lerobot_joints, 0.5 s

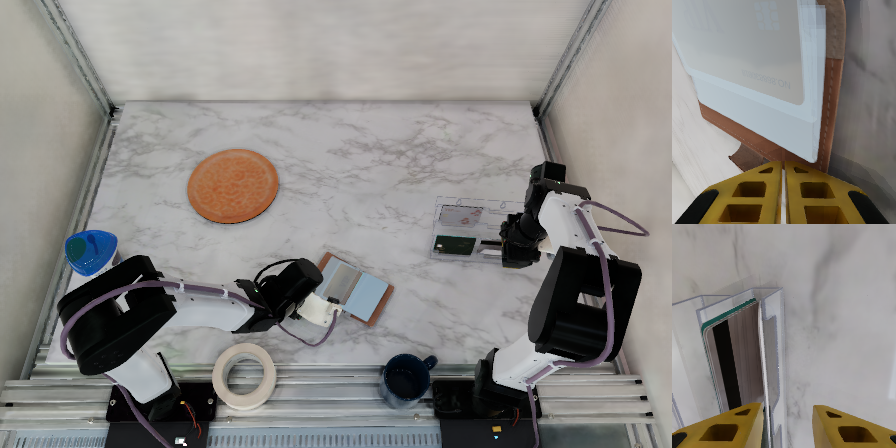R joints -15 90 61 -55 -2 79, 278 -378 71, 11 0 -99, -99 11 -11, 24. L joints -56 93 34 6 -21 73, 240 41 13, 59 -29 -75, -62 43 -65, 0. Camera -164 -6 944, 51 -2 -86, -1 -100 1
{"right_j1.pos": -15.0, "right_j2.pos": 89.6, "right_j3.pos": 60.7, "right_j4.pos": -54.7, "right_j5.pos": -2.2, "right_j6.pos": 79.3, "right_grip.pos": 26, "left_j1.pos": -56.0, "left_j2.pos": 92.6, "left_j3.pos": 33.9, "left_j4.pos": 6.2, "left_j5.pos": -20.8, "left_j6.pos": 72.8, "left_grip.pos": 0}

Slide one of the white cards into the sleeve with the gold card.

{"right_j1.pos": -14.8, "right_j2.pos": 88.3, "right_j3.pos": 60.3, "right_j4.pos": -52.9, "right_j5.pos": -2.2, "right_j6.pos": 79.5, "right_grip.pos": 25, "left_j1.pos": -55.4, "left_j2.pos": 93.3, "left_j3.pos": 33.3, "left_j4.pos": 5.3, "left_j5.pos": -19.5, "left_j6.pos": 73.2, "left_grip.pos": 0}
